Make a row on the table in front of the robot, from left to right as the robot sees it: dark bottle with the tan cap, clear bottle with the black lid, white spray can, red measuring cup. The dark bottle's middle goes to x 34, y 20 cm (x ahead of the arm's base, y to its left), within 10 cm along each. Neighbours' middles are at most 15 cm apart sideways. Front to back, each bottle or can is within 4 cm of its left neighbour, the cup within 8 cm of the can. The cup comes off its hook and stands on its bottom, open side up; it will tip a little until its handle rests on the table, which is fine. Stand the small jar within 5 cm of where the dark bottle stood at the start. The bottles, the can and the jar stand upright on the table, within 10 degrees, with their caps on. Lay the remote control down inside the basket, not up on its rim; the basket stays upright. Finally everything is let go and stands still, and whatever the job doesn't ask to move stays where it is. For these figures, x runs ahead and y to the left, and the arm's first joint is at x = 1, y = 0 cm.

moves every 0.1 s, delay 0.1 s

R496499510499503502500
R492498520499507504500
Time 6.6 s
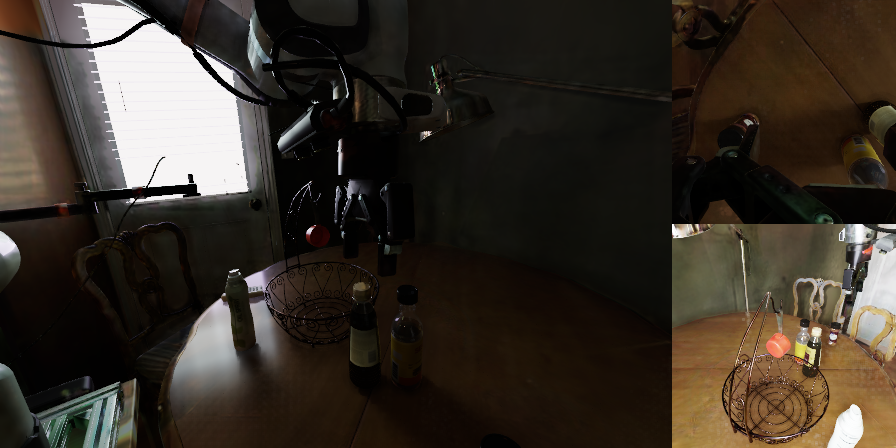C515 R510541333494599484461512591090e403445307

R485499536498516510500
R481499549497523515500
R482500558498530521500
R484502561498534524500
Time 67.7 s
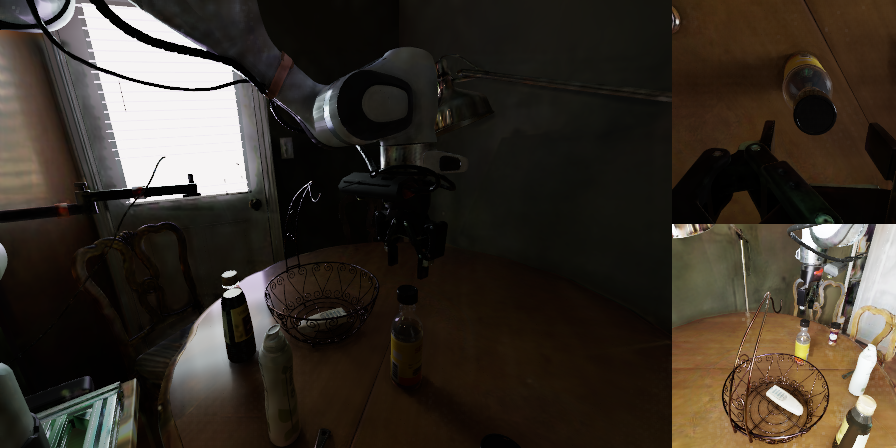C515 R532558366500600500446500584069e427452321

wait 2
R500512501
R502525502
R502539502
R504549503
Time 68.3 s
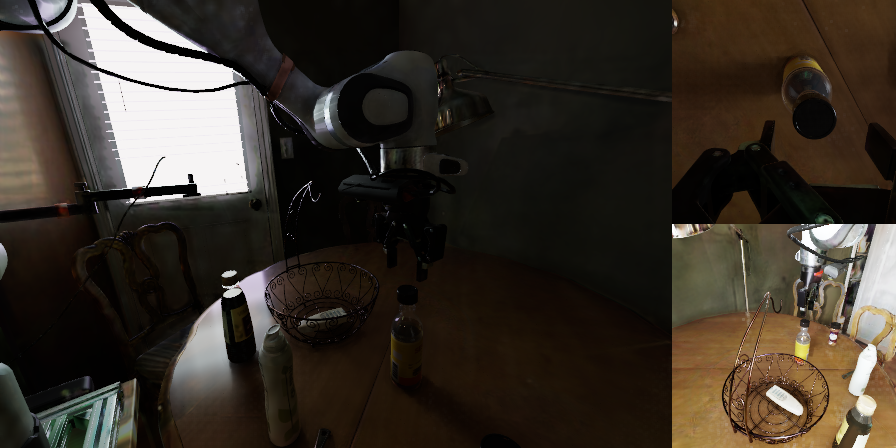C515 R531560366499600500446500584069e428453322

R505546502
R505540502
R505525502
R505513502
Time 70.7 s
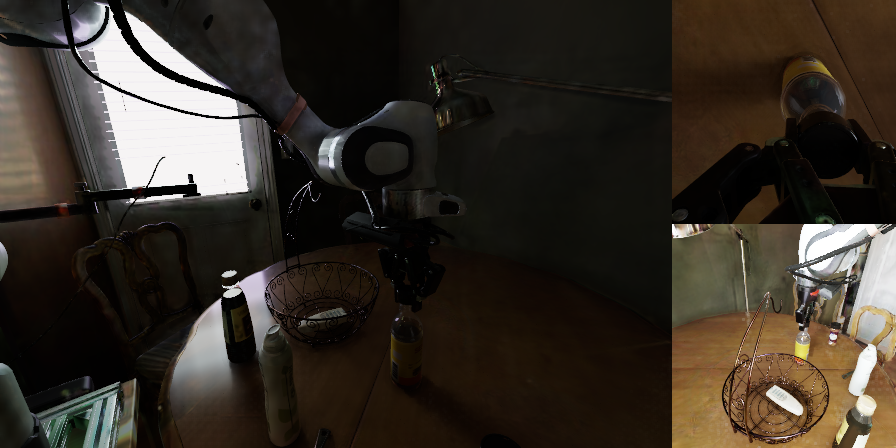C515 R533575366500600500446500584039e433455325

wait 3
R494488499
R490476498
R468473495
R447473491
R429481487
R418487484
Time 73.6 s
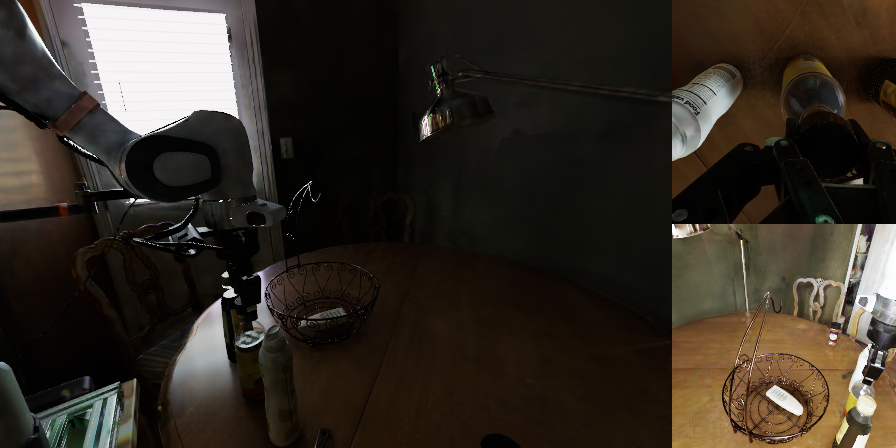C515 R457575365499600499445501583040e382447296

R503500509
R503500509
R503500508
R502500507
R502500505
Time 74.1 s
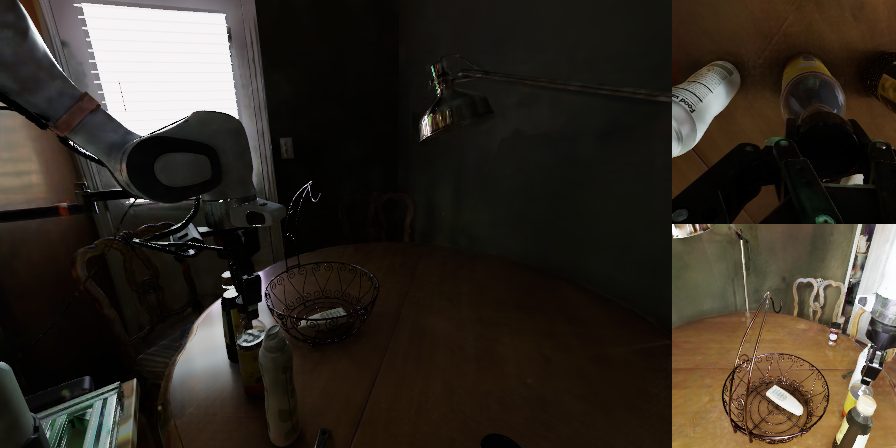C515 R457575367500600500446500584040e383447297

R502500503
hold
hold
hold
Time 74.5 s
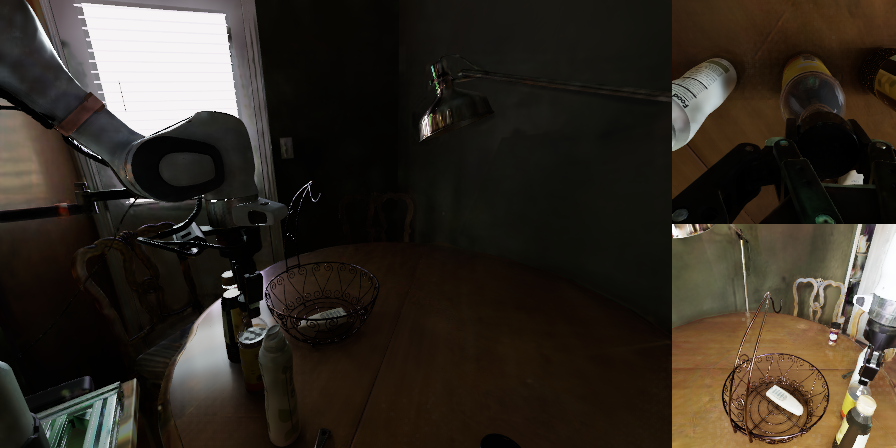C515 R457575368500600500447500585040e384447297

R500500498
R500500498
R500500498
R500500498
R500500498
R500500498
R500500498
R500500498
R499500498
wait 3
R499499498500500500539
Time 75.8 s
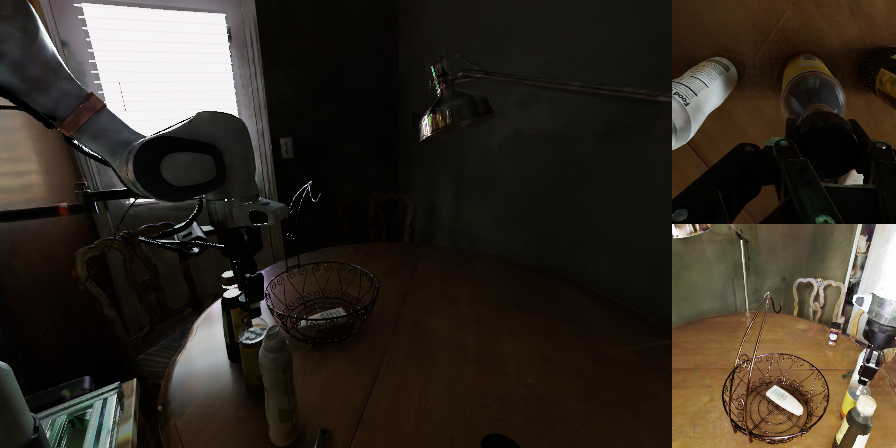C515 R458575368500600500447500585040e384447297

R499499499500500500539
R499497499500500500539
R499495499500500500531
R499483499500500500522
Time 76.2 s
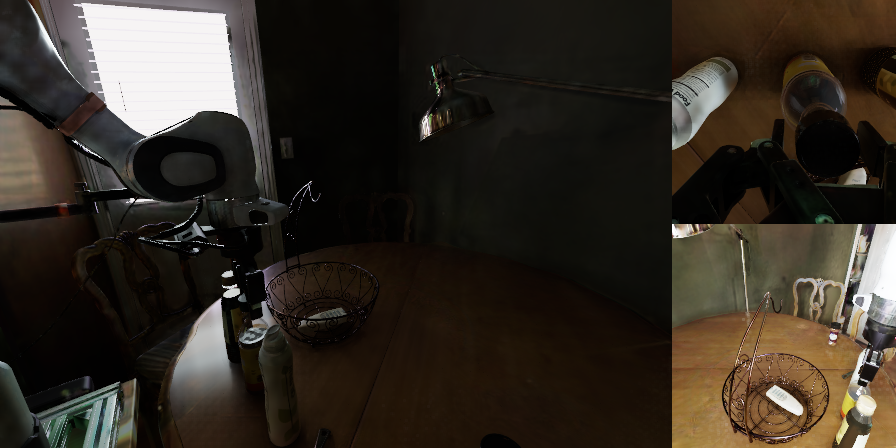C515 R458575368500600500447500585060e384447297

R499470499500500500513
R513454493500500501500
R528443488
R549448477500499502500
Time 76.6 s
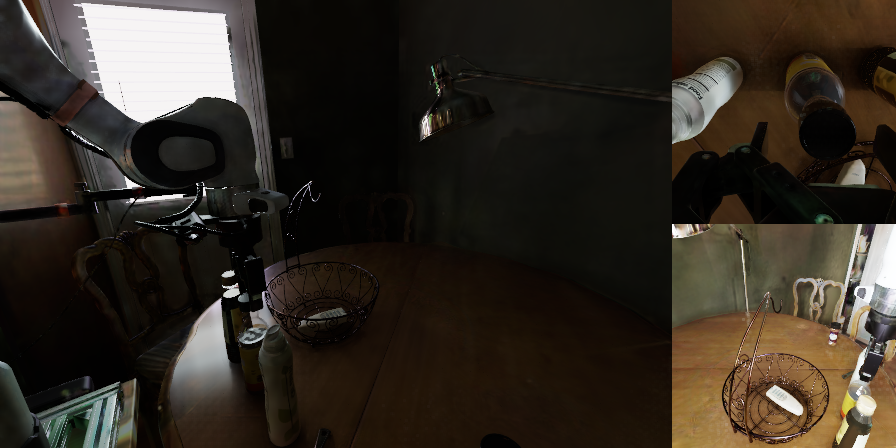C515 R459568367500600499447501585078e382447295

R564458469499498503500
R574477461498498505500
R578493459496498506500
R579508459495498507500
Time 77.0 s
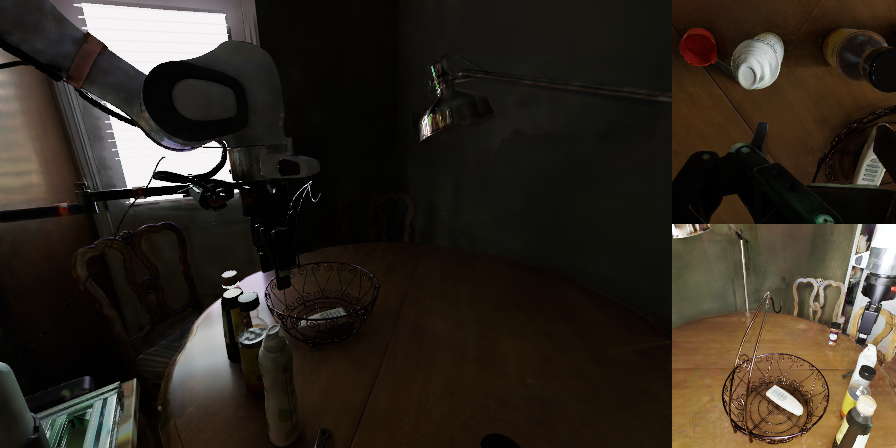C515 R479555355499600499448500586078e385447295

R579518460495497508500
R579524460495497508500
R579527459495497508500
R580528458495497508500
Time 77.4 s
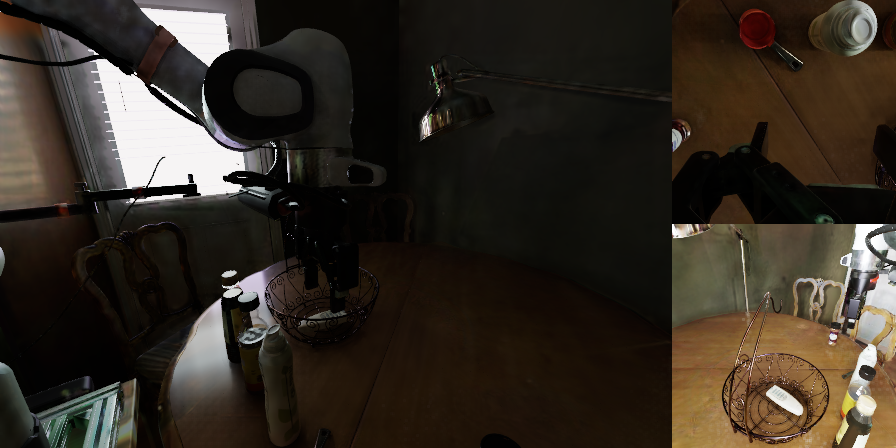C515 R497559342494600496448500586078e398446302

R580529458496497507500
R580530458496497507500
R579530459497497507500
R575530463498497507500
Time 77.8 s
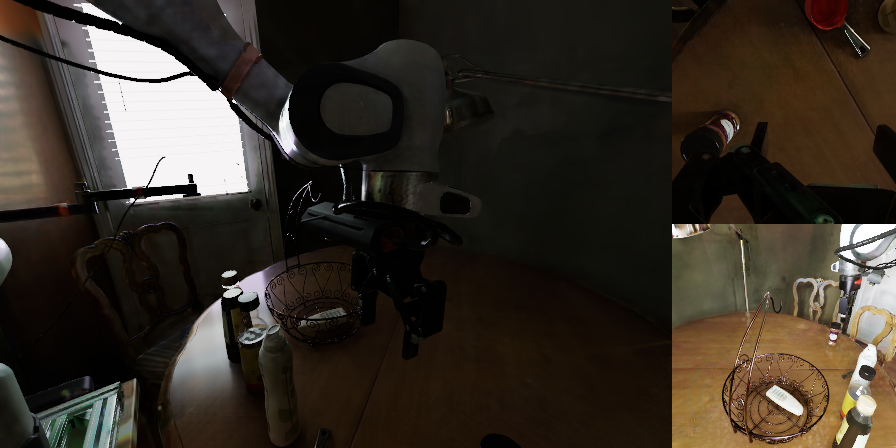C515 R520567325489599490448503585078e421449312

R571529466499498507500
R562527472500498506500
R555525477501498505500
R543522485502498504500
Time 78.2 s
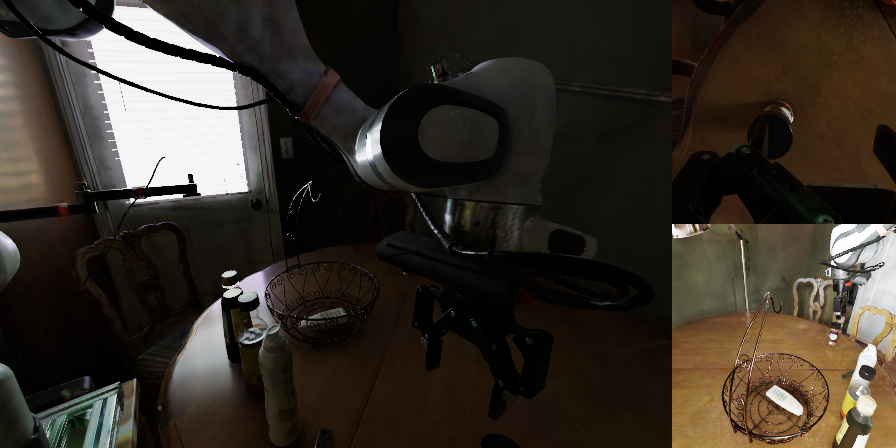C515 R538574312485598486448504585078e438457317

R534519491503498504500
R523513498503498503500
R515508503504498502500
R509504506504498502500
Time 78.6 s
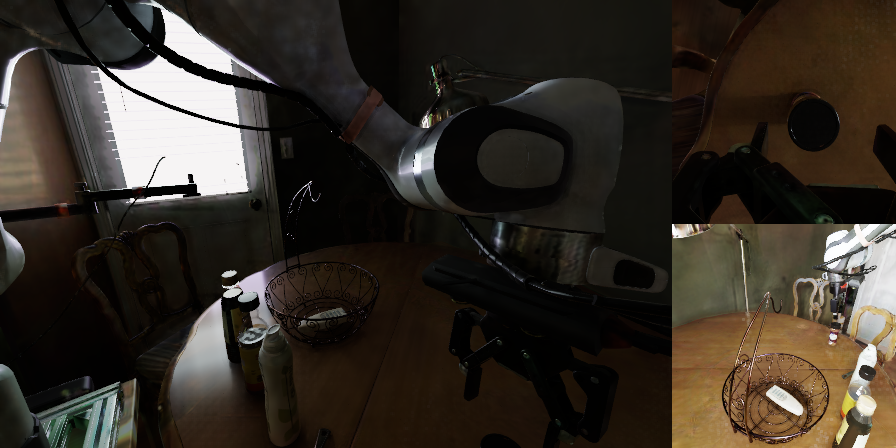C515 R545579308484598485448504585078e446462318

R506502508504498502500
R504501507504498502500
R504502507504498502500
R503503506504499501500
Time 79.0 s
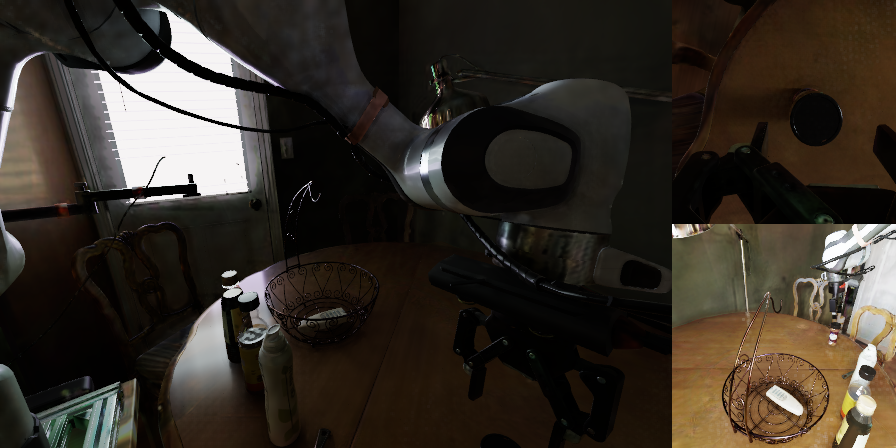C515 R545578309483598486447503585078e447463318

R503503504
R501503502
hold
hold
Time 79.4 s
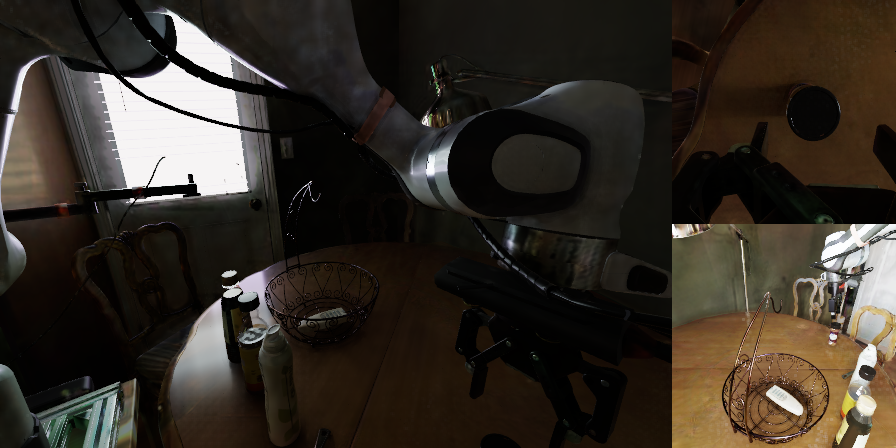C515 R546580310482598489446500584078e448464318

hold
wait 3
R498511499
R497524497
R495538496
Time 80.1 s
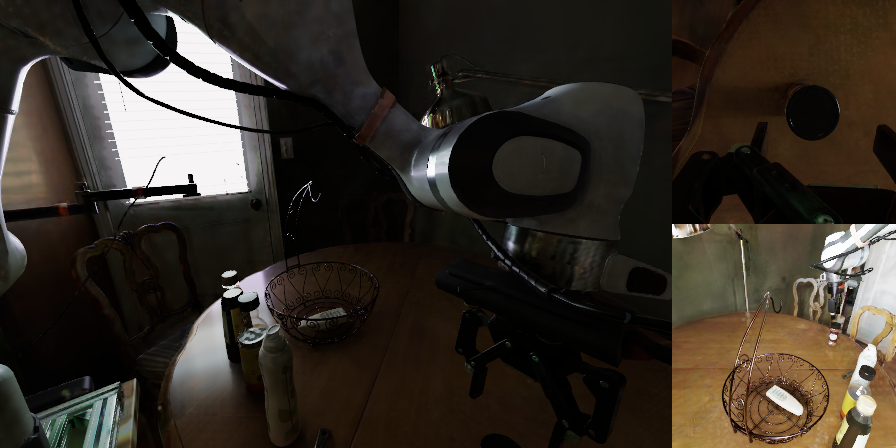C515 R546580310482598489446500584078e449464318

R494548494
R495546494
R496539495
R498524497
